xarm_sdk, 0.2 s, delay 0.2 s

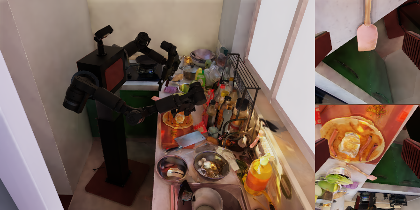R 511 -84 197, -28 41 -87, -83 -56 0, 85. L 259 308 129, -23 7 -97, -31 -95 0, 84. Camera 781 -1239 1084, -28 77 -56, 94 35 0
right.set_servo_cartesian([510.8, -83.9, 196.9, 179.7, 29.6, -56.3])
right.set_gripper_position(842)
left.set_servo_cartesian([258.9, 308.3, 129.3, 179.8, 14.0, -18.1])
left.set_gripper_position(835)

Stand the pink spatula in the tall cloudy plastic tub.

right.set_servo_cartesian([509.3, -82.3, 195.7, 179.8, 29.5, -56.2])
right.set_gripper_position(847)
left.set_servo_cartesian([257.8, 309.5, 109.2, 179.8, 13.9, -18.6])
left.set_gripper_position(545)
